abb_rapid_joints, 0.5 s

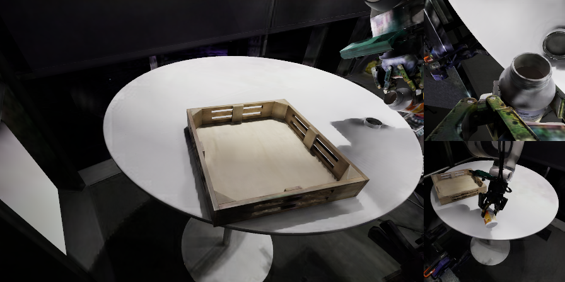R joints 32 36 -45 -115 11 110 89, 449 -137 86, -51 -12 -85, 82 -38 -43, 56. Camera 320 521 324, 65 -42 -64, -53 -85 2
MoveAbsJ [31.6,35.6,-45.0,-114.9,11.4,109.5,89.5], vmax, fine, tool0;
g_MoveTo 55.9;

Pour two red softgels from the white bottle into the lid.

MoveAbsJ [28.0,49.2,-43.2,-101.3,10.7,96.9,94.0], vmax, fine, tool0;
g_MoveTo 15.4;
